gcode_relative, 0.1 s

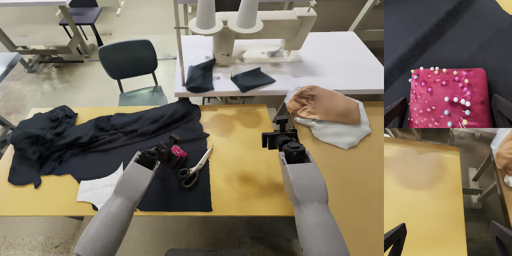R 604 -281 117, 79 -8 -61, 2 -99 15, 89. L 543 161 32, 48 -38 -79, -61 -79 1, 89. Base. Head 0 58. Camera 158 58 834, 55 3 -83, 1 -100 -3

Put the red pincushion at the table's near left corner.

T1 G91 G1 X0.0 Y0.0 Z0.0 A0.0 B0.0 C0.0 S87.8
T2 G91 G1 X0.0 Y0.0 Z0.0 A0.1 B0.0 C-0.1 S86.4
